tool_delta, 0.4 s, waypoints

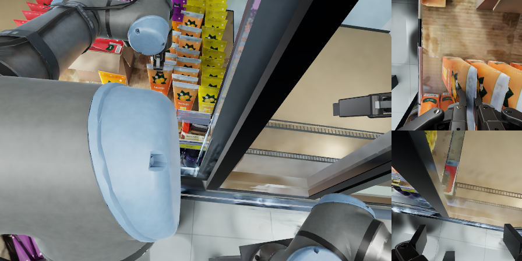R 319 332 232, -4 88 47, 99 -2 11, 87. L -48 620 539, 1 100 4, -1 -4 100, 9. Camera 1007, 9 88 46, 99 -11 0

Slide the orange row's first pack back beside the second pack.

L494500505500500500512
